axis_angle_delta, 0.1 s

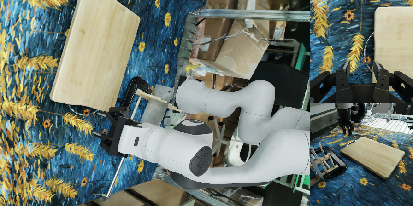R 548 99 90, -1 3 -100, -14 -99 -3, 45. Camera 1067 -76 634, -81 11 -58, -59 -20 78

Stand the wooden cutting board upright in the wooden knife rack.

position: 0.6 -0.6 -2.4; rotation: -0.97 -0.13 -0.19 2.2; gripper: 4.5
